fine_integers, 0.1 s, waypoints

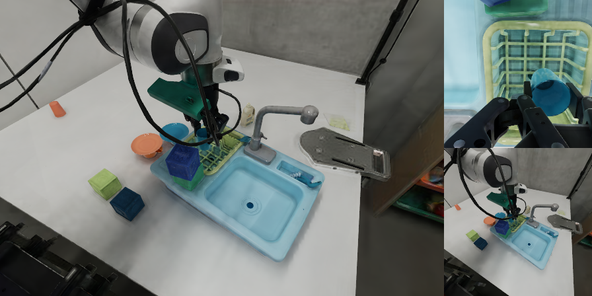R 594 -143 148, -2 1 -100, 22 98 0, 42. Camera 218 -361 554, 63 28 -72, 41 -91 1
59387,-14342,14834,-3450,-31019,-54,4161

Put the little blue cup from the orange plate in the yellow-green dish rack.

59995,-14362,9901,-3483,-31206,17,148
